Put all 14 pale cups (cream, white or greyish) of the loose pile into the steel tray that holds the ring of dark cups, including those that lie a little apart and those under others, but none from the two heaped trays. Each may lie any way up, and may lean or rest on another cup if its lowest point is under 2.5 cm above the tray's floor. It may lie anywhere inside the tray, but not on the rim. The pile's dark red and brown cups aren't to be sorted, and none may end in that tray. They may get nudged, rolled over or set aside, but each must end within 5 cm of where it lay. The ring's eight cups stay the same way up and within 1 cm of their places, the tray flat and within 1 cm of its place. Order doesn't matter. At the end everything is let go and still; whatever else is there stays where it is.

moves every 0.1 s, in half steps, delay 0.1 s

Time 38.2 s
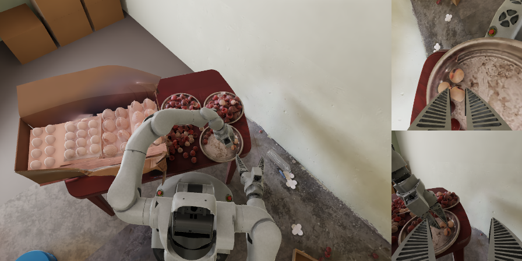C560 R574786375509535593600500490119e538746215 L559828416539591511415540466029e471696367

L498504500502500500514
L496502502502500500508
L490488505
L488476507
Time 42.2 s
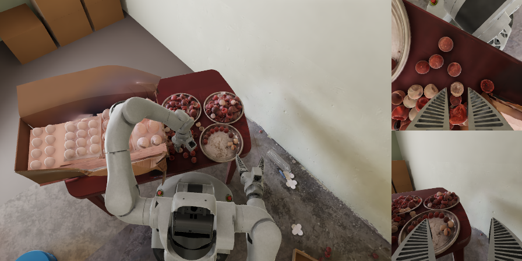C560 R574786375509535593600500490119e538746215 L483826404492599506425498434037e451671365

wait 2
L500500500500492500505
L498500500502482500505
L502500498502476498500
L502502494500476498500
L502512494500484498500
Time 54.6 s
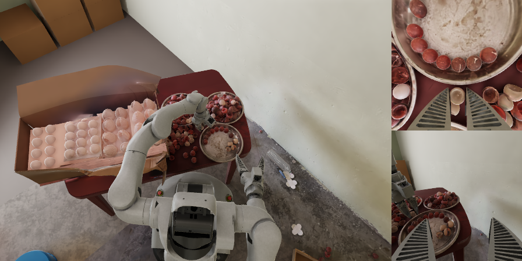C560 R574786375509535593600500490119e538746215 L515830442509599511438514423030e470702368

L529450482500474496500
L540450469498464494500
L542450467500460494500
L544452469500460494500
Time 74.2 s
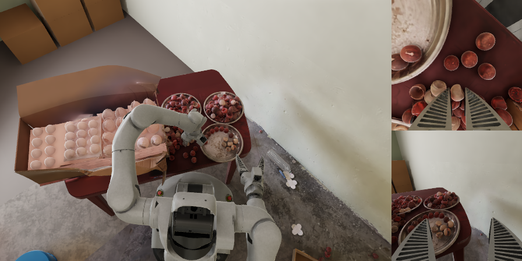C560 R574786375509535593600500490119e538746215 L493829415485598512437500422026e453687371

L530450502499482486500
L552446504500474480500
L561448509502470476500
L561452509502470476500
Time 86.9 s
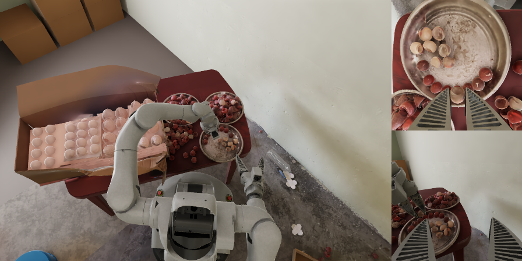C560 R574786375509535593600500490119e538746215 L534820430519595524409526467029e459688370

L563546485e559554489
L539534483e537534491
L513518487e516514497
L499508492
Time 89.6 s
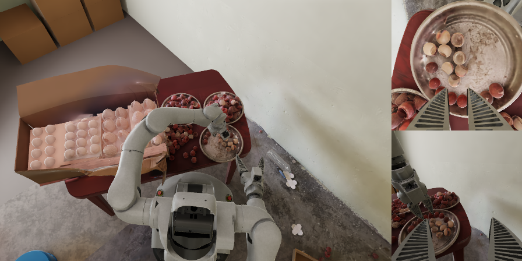C560 R574786375509535593600500490119e538746215 L539820428512596524419524446037e467692368

L456470503494460504500
L458470503494460502500
L458470499494460502500
L456470499494460504500
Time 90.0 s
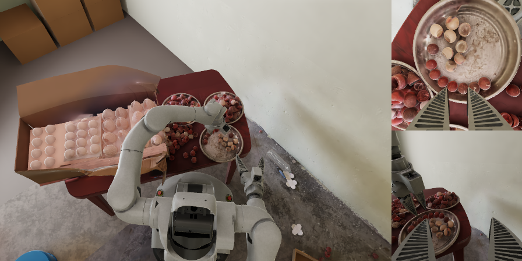C560 R574786375509535593600500490119e538746215 L531814429504597523438521425037e466689368

L458470499494462504500
L460468501494462502500
L460468501492460503500
L460470499492460503500
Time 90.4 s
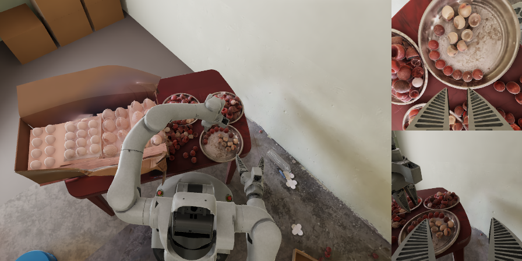C560 R574786375509535593600500490119e538746215 L522809431496598520460517410037e467687367

L464470497494460502495
L464470497494460502495
L464468497494460502500
L466468497492460501500
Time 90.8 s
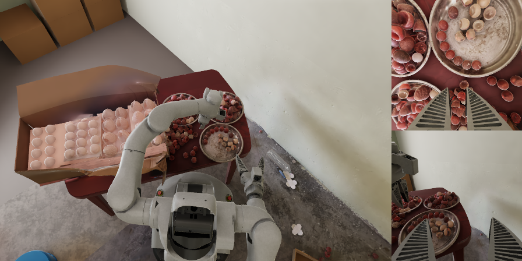C560 R574786375509535593600500490119e538746215 L512802432488598514491513401032e471686365

L483480493494476500500
L498494494498494500500e512492493
L503500490
L504494502
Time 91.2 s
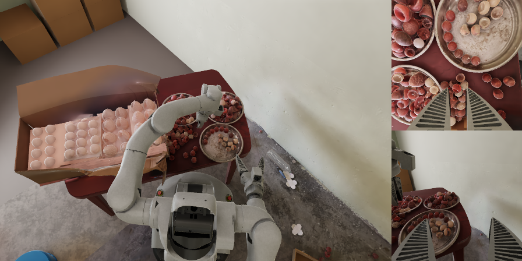C560 R574786375509535593600500490119e538746215 L509801431486598510501511401032e473686364

L504496500
L504496502
L504496500
hold
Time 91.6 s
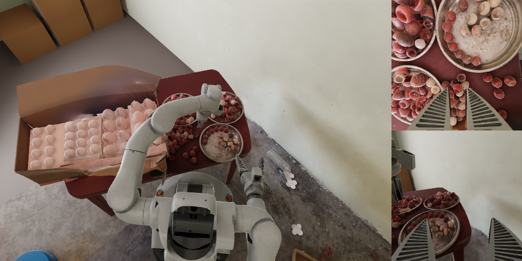C560 R574786375509535593600500490119e538746215 L509800431486598511501511401032e473685364

hold
hold
hold
L445526518500492504500e479514514
L321584546499478512500e433542537
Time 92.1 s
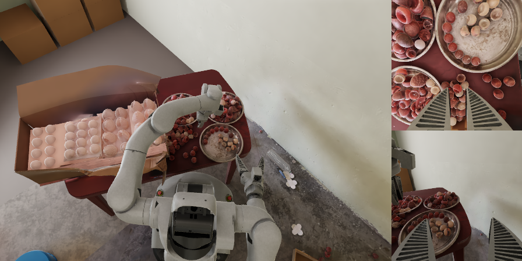C560 R574786375509535593600500490119e538746215 L507801432486598511502511401032e470687366

L215634546496468522500e393568548
L313592514495478514500e426550530
L379564493497486508500e451534516
L435534495498494506500e473516508
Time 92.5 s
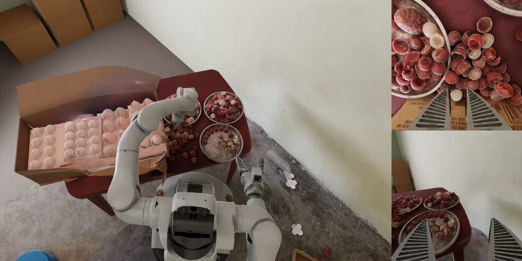C560 R574786375509535593600500490119e538746215 L467819439474596507516511402032e458694371

L467516494
L498504494
L497504492
L499504492
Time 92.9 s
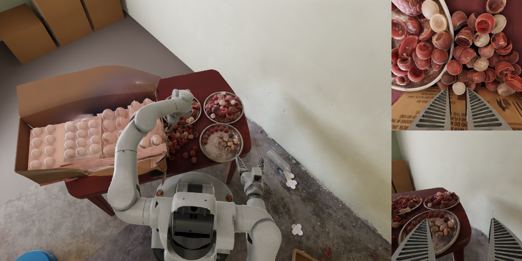C560 R574786375509535593600500490119e538746215 L464821439473596506517512402032e456696372

L499502490
L500502494
hold
hold
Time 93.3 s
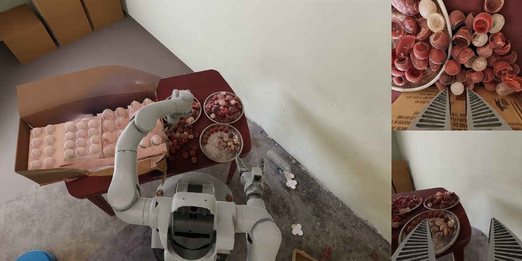C560 R574786375509535593600500490119e538746215 L464822438473596506517511402032e456696372

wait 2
L496510500500500500505
L494518500500500498505
L494522502
L494520506
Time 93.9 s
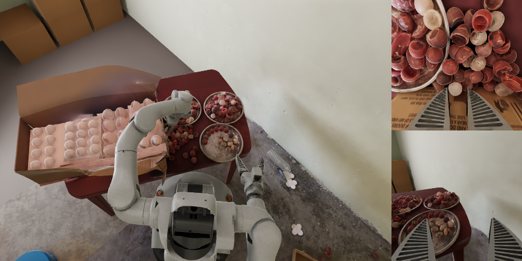C560 R574786375509535593600500490119e538746215 L463824437473596504518509402035e455698372

L495518510
L495516510
L497512508
L498510506
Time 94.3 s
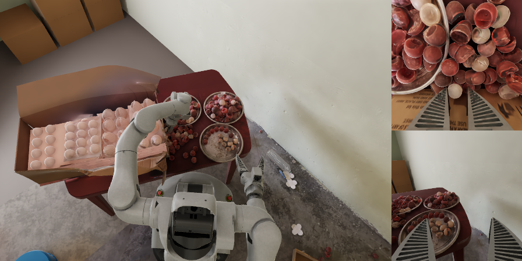C560 R574786375509535593600500490119e538746215 L462827437473596504518509402036e455700372

L501506508502500500495
L501504508502502500495e510500499
L500504504502502500494
L500502504502502500494
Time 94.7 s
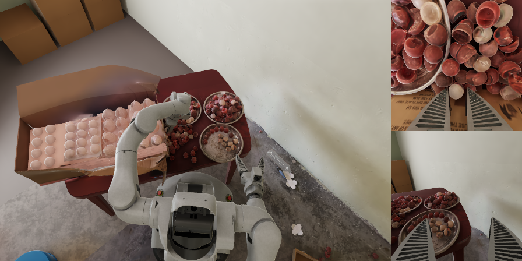C560 R574786375509535593600500490119e538746215 L462827438473596505518510402030e455700372

L500504500500500500494
L498498502500500502494
L500496500500500502494
L500494500500500500495
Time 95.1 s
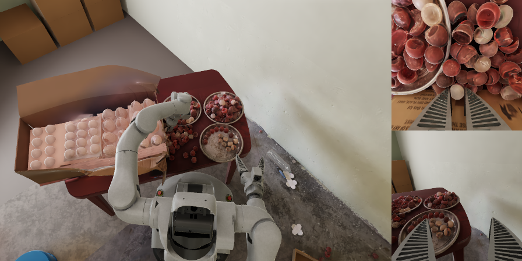C560 R574786375509535593600500490119e538746215 L462827438473596505518510402027e456700372

L498488502502500500507
L498482502
L504470504502498494500
L510458501503494488500
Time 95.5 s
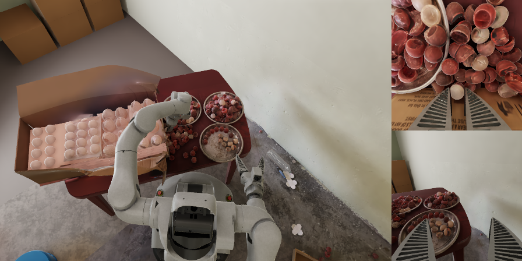C560 R574786375509535593600500490119e538746215 L462825437474596504518509402027e453697372

L526452496504488476500
L537452491504484468500e421450494
L537456489504482468500e415458490
L544454495508482467500
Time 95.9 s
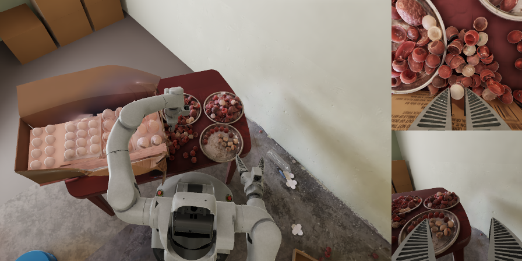C560 R574786375509535593600500490119e538746215 L471815433495600503529504404027e438689371

L539460487505482465500
L535464481503482466500
L537466479504482468500e416494474
L537470479502482468500e423498470
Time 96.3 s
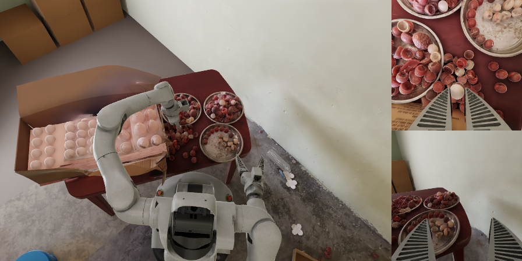C560 R574786375509535593600500490119e538746215 L481808429517598506540498408027e422688368

L543458491505482465500
L545460489505482465500
L519484491503488482500
L498500500502496496500
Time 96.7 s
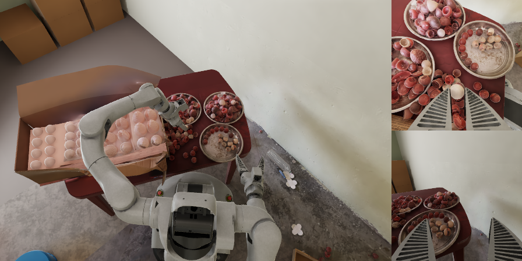C560 R574786375509535593600500490119e538746215 L490800425539591511549489413027e408689362

L498502504
L500500506
L500500504
hold
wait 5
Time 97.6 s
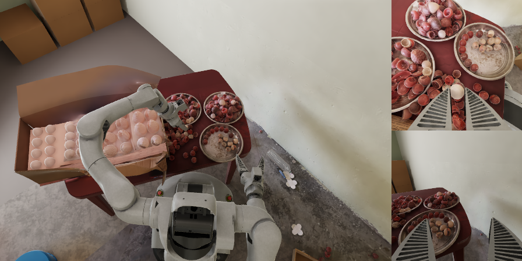C560 R574786375509535593600500490119e538746215 L490800426539591511549490413027e407690361

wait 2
L508504499e504502504
L534516497e519510513
L569532491500502498500e538520525
L603546482502504498500e555528534
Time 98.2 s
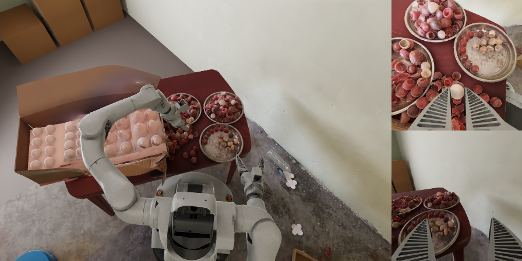C560 R574786375509535593600500490119e538746215 L496803426539591512549491413027e411692364

L628554470e571536539
L645560453502504498500e583544538
L650564436e589550531
L647562423498502498500e594552525
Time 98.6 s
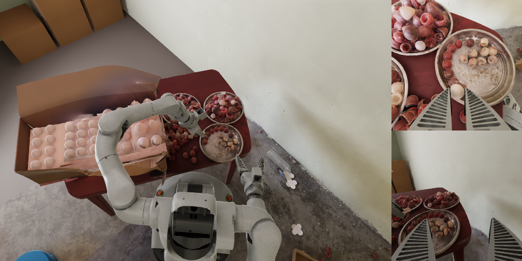C560 R574786375509535593600500490119e538746215 L519813420539591514548493412027e424698370

L640556413496500498500e594552517
L624546412494498498500e585550510
L602538416e572544503
L575528430496500500500e556532500
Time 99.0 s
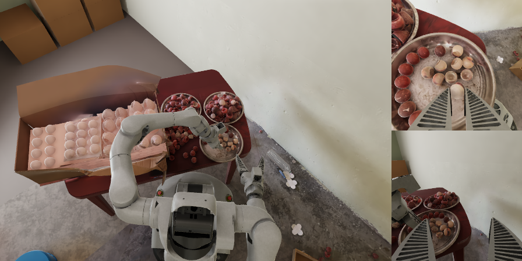C560 R574786375509535593600500490119e538746215 L547825403540591513549491413027e441708373

L545516454e536520497
L521506480e516510499
L508500493
L504498498
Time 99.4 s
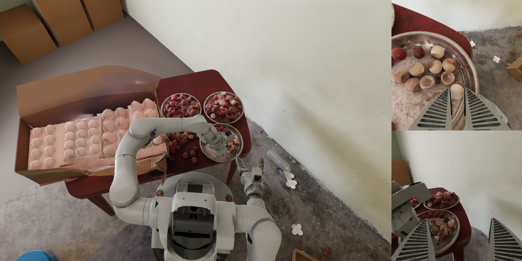C560 R574786375509535593600500490119e538746215 L552827397539591512549490413027e447711373

L504498498
L504498498
L502498498
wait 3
L500506500
L500514500
L500514500
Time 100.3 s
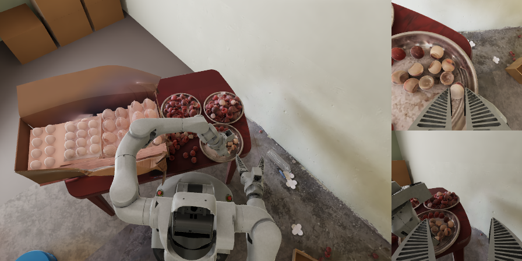C560 R574786375509535593600500490119e538746215 L553827397539591511549490414027e447712373

L500510498
L500504498498500500514
L500502498498500500509
L497492492
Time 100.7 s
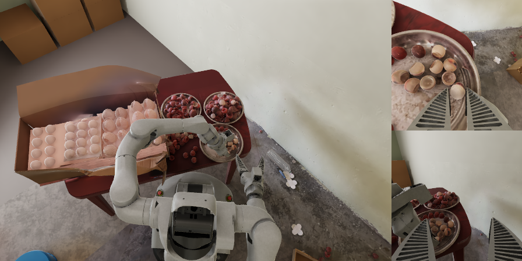C560 R574786375509535593600500490119e538746215 L552828398539591512550490414034e447712373

L495480490
L484464501502494506500
L473454512505486510500
L463454521505480516500
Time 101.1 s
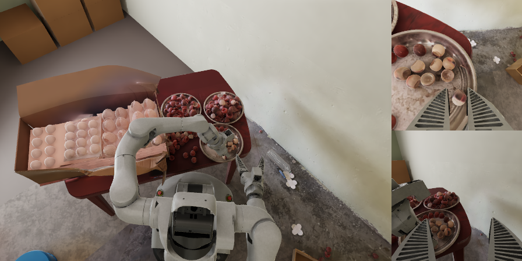C560 R574786375509535593600500490119e538746215 L550823396536592513554491416036e447709373

L454458530507474519500
L455458536509472519500
L454460534508472521500e532434496
L454460534508470521496e543420491
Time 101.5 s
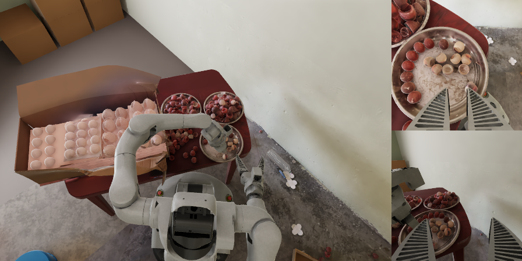C560 R574786375509535593600500490119e538746215 L541817400521596520568500427036e448703373

L459446547513470519495
L476464532509484511500
L498476524506496504500e515466491
L497494508
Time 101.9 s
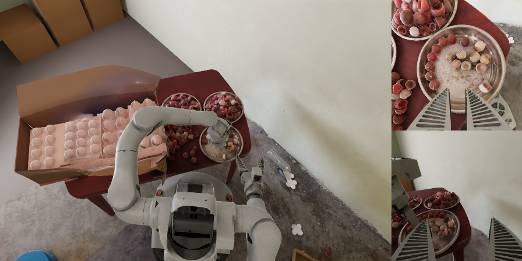C560 R574786375509535593600500490119e538746215 L534811405507596526578511439031e456691371

L502496504
L504498500
hold
hold
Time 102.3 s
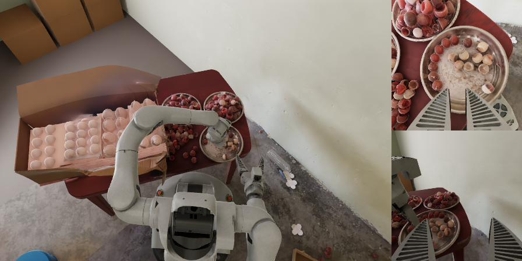C560 R574786375509535593600500490119e538746215 L534810405506596527578512439031e457689371

hold
hold
hold
L483506517e484502503
L438524557502500498500e448508508
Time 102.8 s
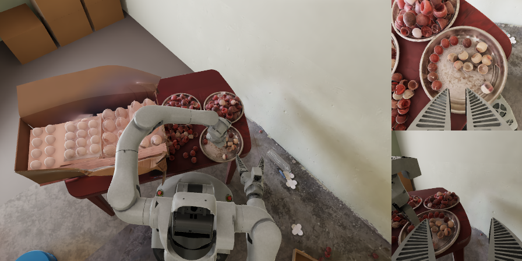C560 R574786375509535593600500490119e538746215 L534810406507596527578511439031e455689371

L377548594504500498500e409514511
L332562591e388518506
L327562567498498502500e394520500
L372544534e425516496
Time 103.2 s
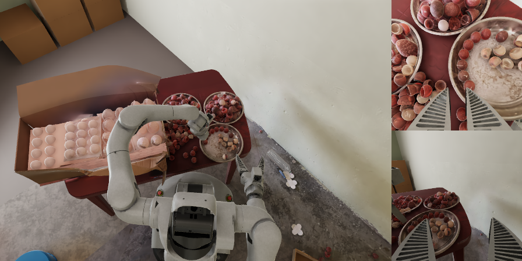C560 R574786375509535593600500490119e538746215 L505821424508596528578512439031e440692372

L440520509e468508496
L486506501
hold
hold
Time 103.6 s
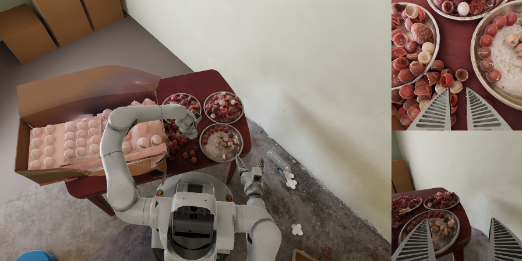C560 R574786375509535593600500490119e538746215 L498823425507596527579511439031e432693371

hold
hold
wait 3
L500510500498500502505
L500518502498500502505
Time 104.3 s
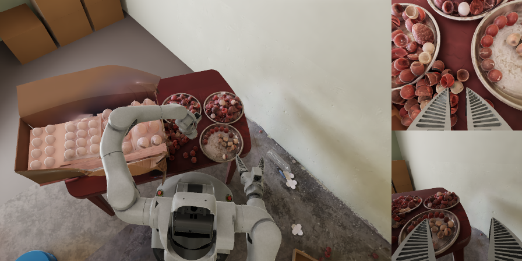C560 R574786375509535593600500490119e538746215 L498824425507596527578512439032e433693372

L502522502
L502524504
L502524504
L504520504
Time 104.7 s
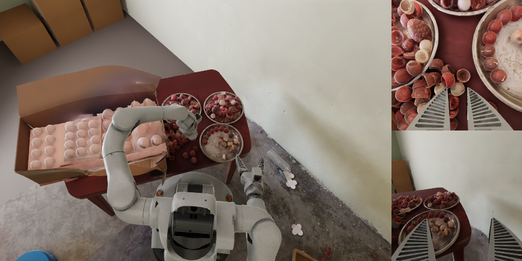C560 R574786375509535593600500490119e538746215 L498828426506596527578512439035e435695372

L502516506
L502514504
L502510504
L502508504
